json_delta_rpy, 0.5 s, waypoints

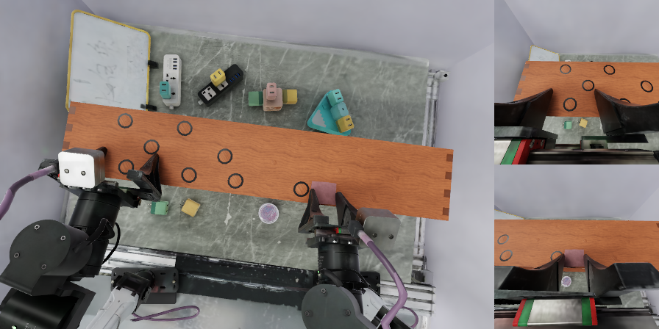R 279 -134 389, 94 -6 -33, -7 -100 -1, 44. L 343 215 387, 93 -9 -35, -10 -100 0, 91. Camera 298 8 853, 7 -1 -100, 2 -100 1

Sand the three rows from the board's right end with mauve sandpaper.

{"right": {"position": {"x": -3.5, "y": 60.3, "z": -34.1}, "rotation": {"roll": -0.5, "pitch": 6.0, "yaw": 2.7}, "grip": 0.31}, "left": {"position": {"x": -9.0, "y": 3.0, "z": -28.3}, "rotation": {"roll": 1.7, "pitch": 4.9, "yaw": -0.1}, "grip": 1.00}}
